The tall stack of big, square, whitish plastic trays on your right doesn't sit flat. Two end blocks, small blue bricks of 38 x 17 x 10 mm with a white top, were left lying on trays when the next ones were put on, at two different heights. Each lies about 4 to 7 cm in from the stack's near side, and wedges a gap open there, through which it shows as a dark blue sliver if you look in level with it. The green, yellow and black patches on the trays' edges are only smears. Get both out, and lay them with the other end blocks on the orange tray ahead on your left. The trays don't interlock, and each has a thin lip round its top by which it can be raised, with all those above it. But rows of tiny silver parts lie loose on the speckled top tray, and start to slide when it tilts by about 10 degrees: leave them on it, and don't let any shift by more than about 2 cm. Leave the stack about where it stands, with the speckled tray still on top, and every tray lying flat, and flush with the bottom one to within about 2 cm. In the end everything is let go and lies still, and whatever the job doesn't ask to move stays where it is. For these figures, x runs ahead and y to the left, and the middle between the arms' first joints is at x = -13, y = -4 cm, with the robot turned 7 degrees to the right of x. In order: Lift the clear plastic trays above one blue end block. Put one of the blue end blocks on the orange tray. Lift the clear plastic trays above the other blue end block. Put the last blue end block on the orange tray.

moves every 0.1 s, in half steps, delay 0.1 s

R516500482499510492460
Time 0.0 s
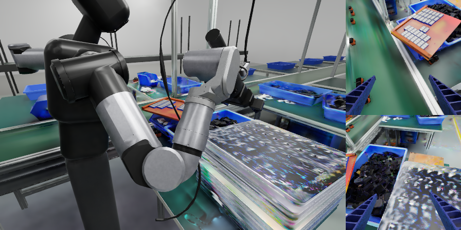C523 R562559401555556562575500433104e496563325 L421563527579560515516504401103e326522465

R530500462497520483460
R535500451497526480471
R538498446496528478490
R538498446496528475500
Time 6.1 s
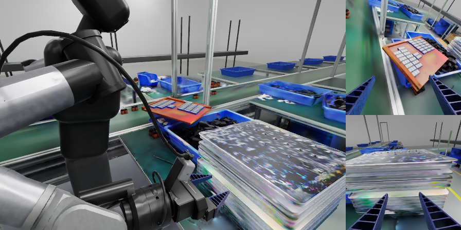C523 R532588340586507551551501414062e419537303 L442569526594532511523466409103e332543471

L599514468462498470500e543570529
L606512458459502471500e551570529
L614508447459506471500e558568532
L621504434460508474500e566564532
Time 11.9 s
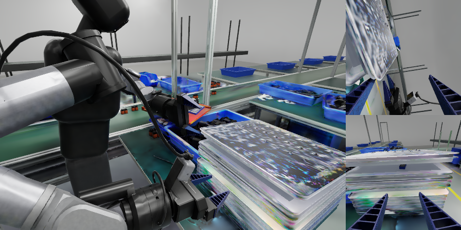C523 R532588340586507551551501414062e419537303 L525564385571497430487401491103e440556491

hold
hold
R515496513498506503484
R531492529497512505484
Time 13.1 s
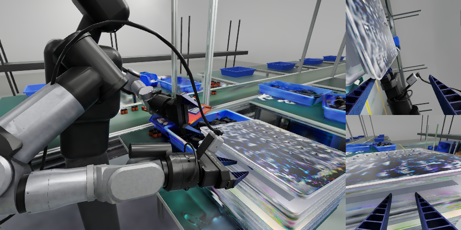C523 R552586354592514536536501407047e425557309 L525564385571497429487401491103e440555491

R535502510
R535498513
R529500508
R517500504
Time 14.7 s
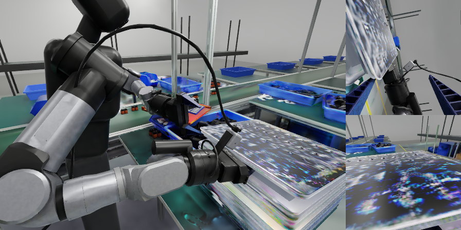C523 R564586359592514536536500407017e436564309 L525564385571497429487401491103e440555491

R500500500500500500491
R500500500500500500491
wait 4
R480496493
R460492484
R445492478
R440492474
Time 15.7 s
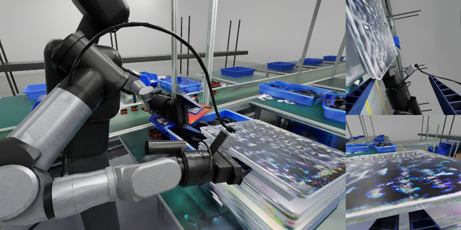C523 R558586357592514536536500407017e431561309 L525564385571497429487401491103e440555491

R438494473500498500490
R440494474
R463496483
R469494488501494498490
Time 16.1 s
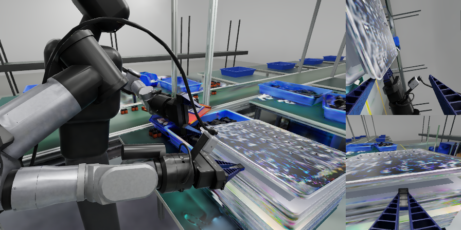C523 R547585352592514537537500407017e421551307 L525564385571497429487401491103e440555491

R467492488501488498490
R467502484499488502490
R475498487500490500490
R487498491
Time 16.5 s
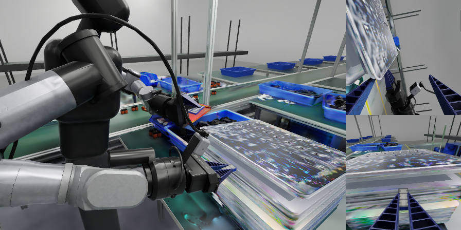C523 R540584350589513544545500410017e419542304 L525564385571497429487401491103e440555491

R490500490500496500490
R487496493501494498490
R487498491498494499490
R489498492500496500490
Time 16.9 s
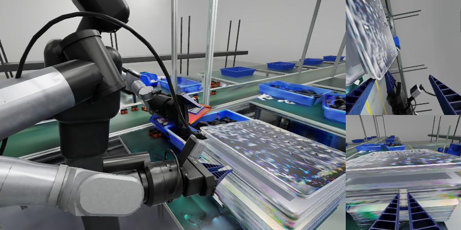C523 R538584349587513548548500412017e419538302 L525564385571497429487401491103e440555491

R490498493501496498490
R489498495501494498490
R489498495500494500490
R493500495
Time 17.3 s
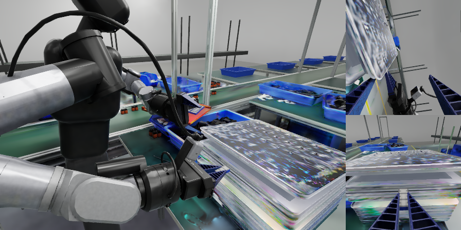C523 R535583348585512551552501414017e420535301 L525564385571497429487401491103e440555491

hold
hold
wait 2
L500508500
L498518499
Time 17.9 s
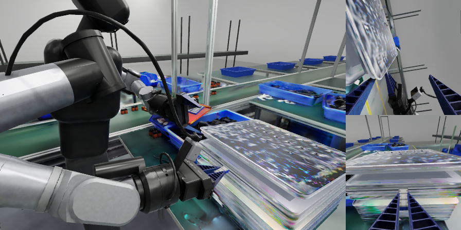C523 R535583348585512552552501415017e420533301 L525564385571497430487401491103e440556491

L497524498
L498524499
L500524497
L500522497
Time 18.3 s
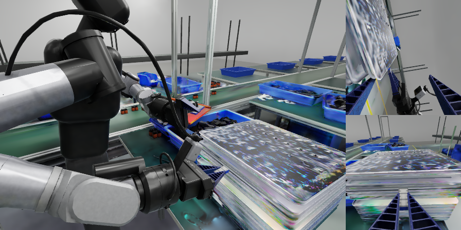C523 R535583348585512552552500415017e420533301 L524569385571497430487401491103e438560490

L500518500
L500514500
L490510503
L481506506
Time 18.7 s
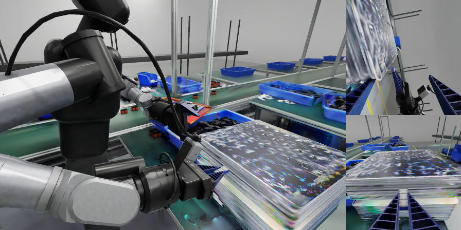C523 R535583348585512552552500415017e420533301 L524572385571497430487401491103e435564489

L472502505
L470504501
L478504499
L483500500
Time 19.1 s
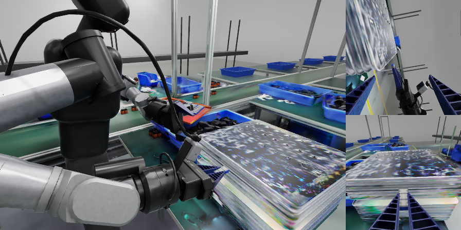C523 R535583348585512552552500415017e420533301 L519572386571496430486401491103e433563491

L482498502
L480496500
L480492503
L480488508
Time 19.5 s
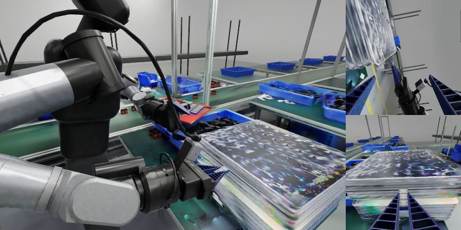C523 R535583348585512552552500415017e420533301 L516571387571497430487401491103e432562494

L483484510
L485484511
L486484512
L487486515
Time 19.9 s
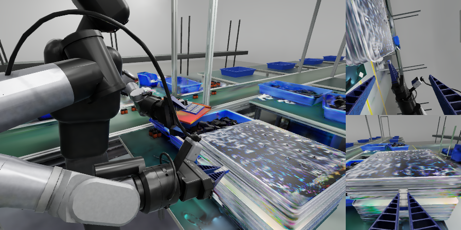C523 R535583348585512552552500415017e420533301 L513567389571497430487401491103e432558497

L491494509
hold
hold
hold
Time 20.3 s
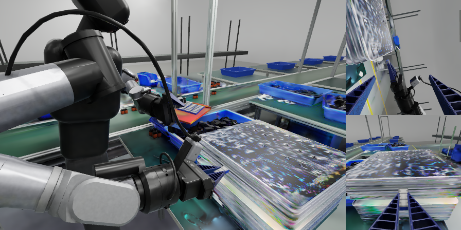C523 R535583348585512552552500415017e420533301 L512565391571497430487401491103e430556500

L498500503e497496505
L493498520e478502514
L486494544499500502500e450512526
L477492567e422518533
L463494582500498500500e402516538
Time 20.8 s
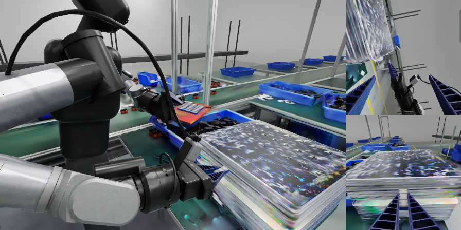C523 R535583348585512552552500415017e420533301 L510565397571497429487401491103e423557503

L449498589506500499500e386510536
L432506589511502498500e374500533
L416512583516504499500e368488526
L401524570522510501500e370474517
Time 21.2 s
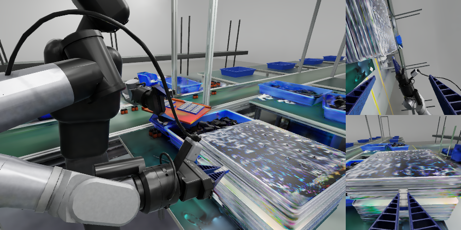C523 R535583348585512552552500415017e420533301 L498565415570501429486402485103e401557510

L392530555526514501500e380460513
L389532539527516504500e397450507
L392534524525518506500e414448503
L405530513523518506500e436452501
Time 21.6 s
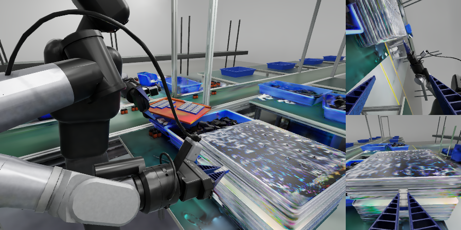C523 R535583348585512552552500415017e420533301 L476572425562516423485406469103e378550513

L424522507517516507500e456462500
L452514502511510505500e476476500
L482506502504504501500e490490500
L496502499
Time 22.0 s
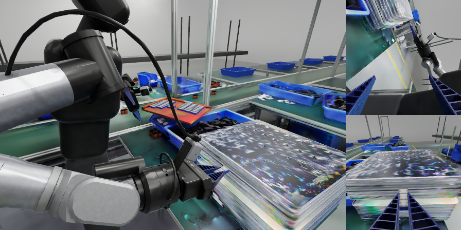C523 R535583348585512552552500415017e420533301 L463575426554526420485410460103e369542513

hold
hold
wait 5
R483500520500488500490
R468500538501476498490
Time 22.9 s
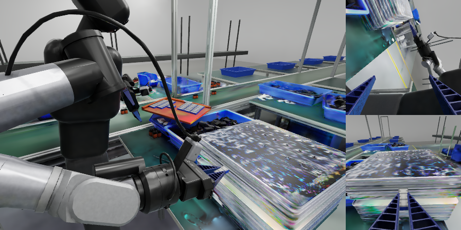C523 R534583349584512553554500416017e421533300 L462576426554526420485410460103e369542513

R457504550502470501490
R453504552502468501490
R467504536500478500490
R467504536502480501490
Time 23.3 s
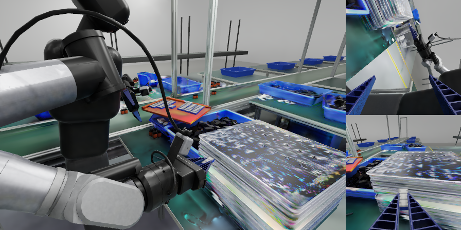C523 R526583358571511569570500428017e427528297 L462576426554526420485410460103e369542513

R457502550503470500490
R467502536502478501490
R470504535502478501490
R457502550503470500490
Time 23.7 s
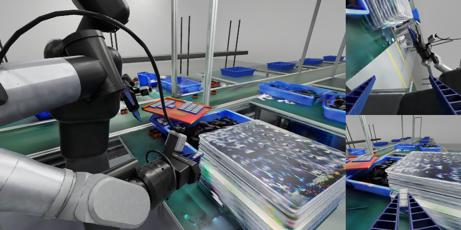C523 R518583367557510582582500443017e433526294 L462576426554526420485410460103e369542513

R468502538501478498490
R470502538500480500490
R462500554502474501490
R467498550503476500490
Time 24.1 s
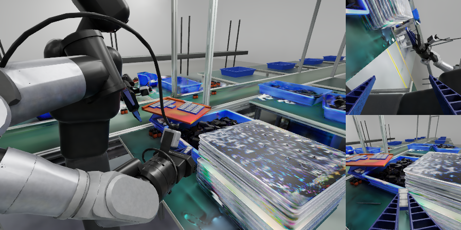C523 R512584375543510590590500457017e439525292 L462576426554526420485410460103e369542513

R468500551503478500490
R467502560500478500490
R468500566500478500490
R472500566502480501490
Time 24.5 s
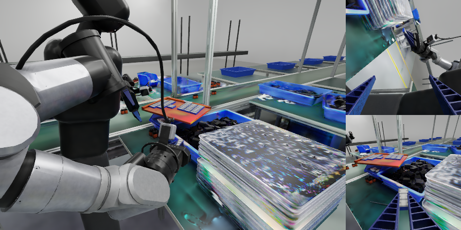C523 R505584386528509596596500472017e447527291 L462576426554526420485410460103e369542513

R476500569500484503490
R478500568500486500490
R482500570500488500490
R488500572499490502490e550528506
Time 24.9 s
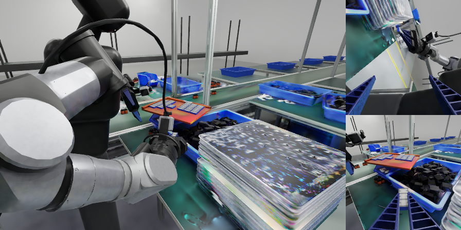C523 R501585400517510598599500483017e455531291 L462576426554526420485410460103e369542513

R488498572499492502490
R492500573
R497500574497500500490
R499498573
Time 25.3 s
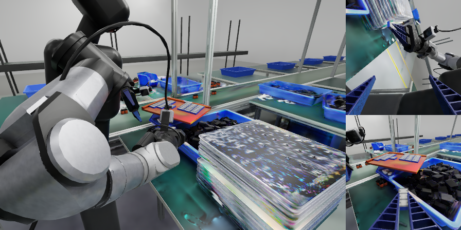C523 R500586414514512598599500486017e464538294 L462576426554526420485410460103e369542513

R499496573500500500490
R501500574499502502490
R500500572499502502490
R500498572497502500490
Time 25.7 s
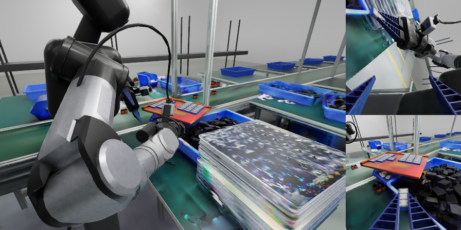C523 R501586428515514598599500485017e472549299 L462576426554526420485410460103e369542513

R502500573
R499498573499502502490
R502502573
R501500574497502500490
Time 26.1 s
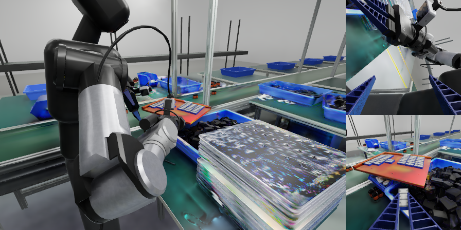C523 R502587443517517597598500482017e481559309 L462576426554526420485410460103e369542513

R502504570
R500502572497502500490
R502506573496504502490
R500500572496502502490
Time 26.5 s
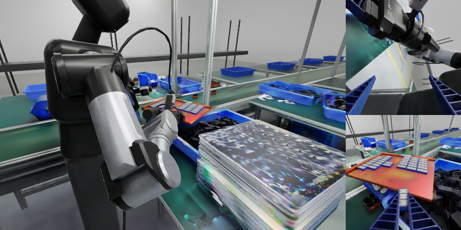C523 R503588457520519596598500480017e487569323 L462576426554526420485410460103e369542513

R502506570
R505508572497502500490e503534578
R504512570e497532576
R506516561
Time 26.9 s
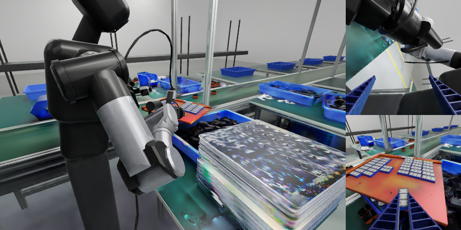C523 R504589472521521595598500478017e490576338 L462576426554526420485410460103e369542513

R507524549
R503524541497500500490
R503518534
R503514527
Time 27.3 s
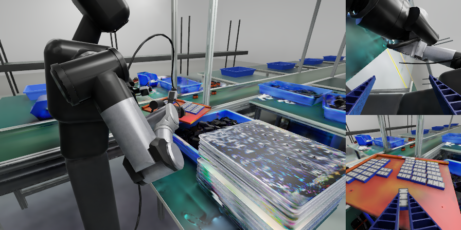C523 R506593481522522595597501478017e489579348 L462576426554526420485410460103e369542513

R502512521
R499508519
R500508514
R499506512
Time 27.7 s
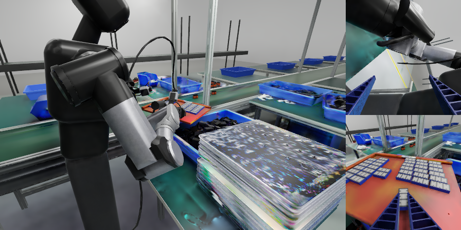C523 R507596485522523595597501477017e489579352 L462576426554526420485410460103e369542513

R499506512
R496506512
R496506512
R497504510
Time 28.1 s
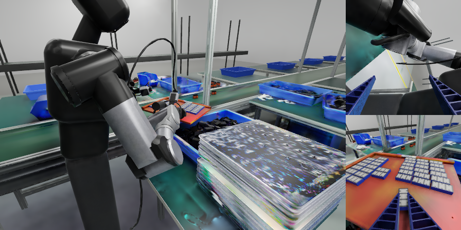C523 R507597487522523595597501477017e489580354 L462576426554526420485410460103e369542513

R498500506
R496498502
R496498502501500498523
R496498502501500498523
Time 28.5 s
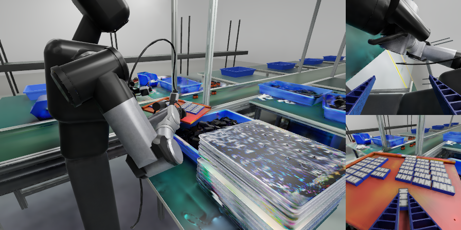C523 R507597488522522595597500477021e489580355 L462576426554526420485410460103e369542513

R496500502500500500517
hold
hold
hold
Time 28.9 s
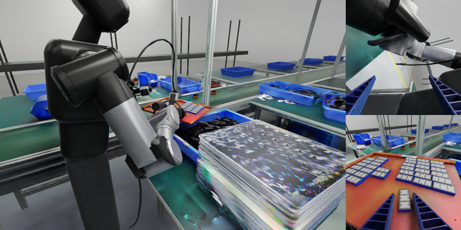C523 R507597488522522595597500477038e489580354 L462576426554526420485410460103e369542513

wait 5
R496482482
R491466464
R491464447502498501524
R492470435502500501524
R494478437502500501513
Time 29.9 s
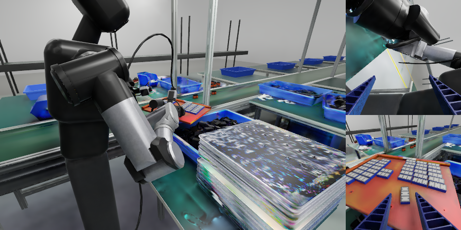C523 R505592480522522595598500478054e490578347 L462576426554526420485410460103e369542513

R494486437
R497494432503500500500
R496496430504500501500
R495496428
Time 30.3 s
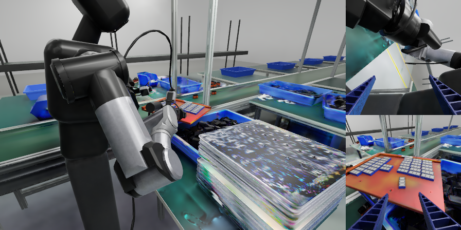C523 R504590466521521596598500478061e487575333 L462576426554526420485410460103e369542513

R496496426503500500500
R497496429
R497498429503500500500
R497496429
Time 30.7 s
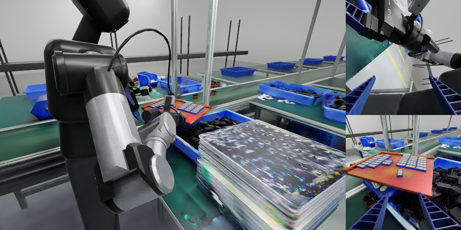C523 R502589452521519596598500479061e482568318 L462576426554526420485410460103e369542513

R497500429503500500500
R497498429
R496500426502500501500
R497498429504500501500
